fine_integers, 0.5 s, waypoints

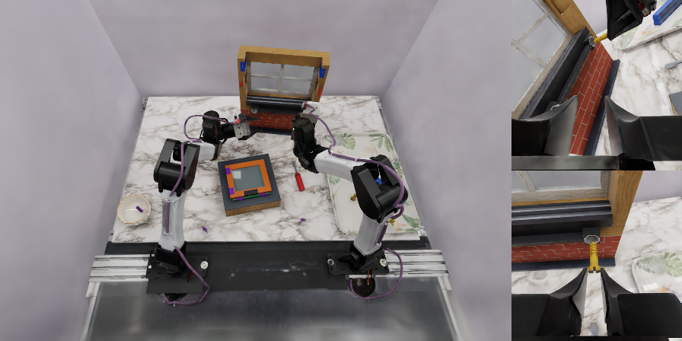R 487 -146 145, 95 -17 -25, -17 -98 0, 18. L 500 22 138, 24 -97 2, -80 -21 -56, 40. Camera -167 47 949, 50 -1 -87, -2 -100 0
48656,-14599,14455,23998,-2116,18501,1769,50014,2192,13755,10919,-15560,18089,3987

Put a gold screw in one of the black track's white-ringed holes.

48917,-14477,14633,23976,-2100,18561,0,50014,2192,13755,10905,-15558,18106,4012
